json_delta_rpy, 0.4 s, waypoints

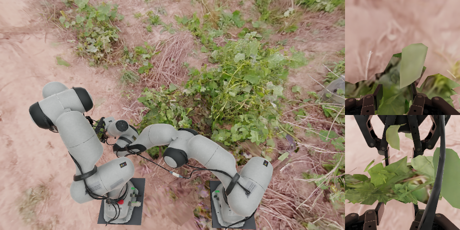R 374 508 48, 17 58 -80, 97 -25 2, 51. L 400 595 47, -12 -38 -92, 97 -26 -2, 50. Camera -151 31 1277, 50 0 -87, 3 -100 2

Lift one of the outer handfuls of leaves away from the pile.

{"right": {"position": {"x": -8.9, "y": -31.0, "z": -14.3}, "rotation": {"roll": -12.0, "pitch": 3.9, "yaw": -0.5}, "grip": 0.56}, "left": {"position": {"x": 5.3, "y": 23.0, "z": 6.3}, "rotation": {"roll": -0.3, "pitch": -0.5, "yaw": 0.3}}}
